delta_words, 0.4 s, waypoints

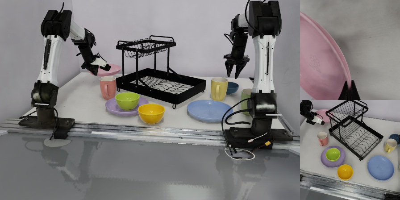R 393 363 1184, -7 100 5, -75 -8 66, 35. L -309 420 1415, 17 89 42, -34 45 -83, 4. Camera 498, 0 38 92, 100 0 0

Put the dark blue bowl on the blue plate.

R right 43 down 16 away 51 tipaway 7 cw 8 tipleft 5 open 1 L left 1 down 8 near 2 tipnear 1 close 4
